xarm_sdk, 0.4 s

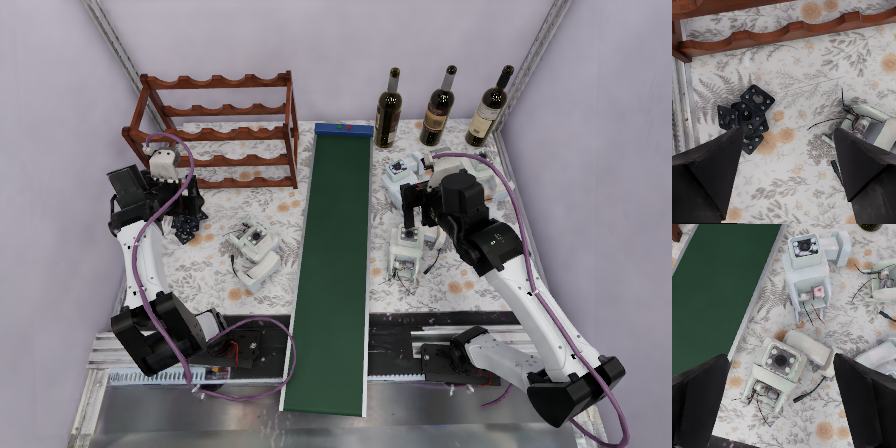R 290 -168 289, 82 27 -50, 34 -94 4, 87. L 316 413 204, 81 -7 -59, -7 -100 1, 76. Camera -166 -5 987, 48 4 -88, 7 -100 0
right.set_servo_cartesian([290.1, -167.5, 289.0, 174.9, -60.0, 24.2])
right.set_gripper_position(850)
left.set_servo_cartesian([316.0, 413.2, 203.7, 178.7, -54.1, -3.1])
left.set_gripper_position(743)

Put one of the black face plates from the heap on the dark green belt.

right.set_servo_cartesian([186.4, -120.1, 222.6, 179.0, -44.2, 27.4])
left.set_servo_cartesian([309.2, 495.1, 118.7, 180.5, -36.9, -10.1])
left.set_gripper_position(733)
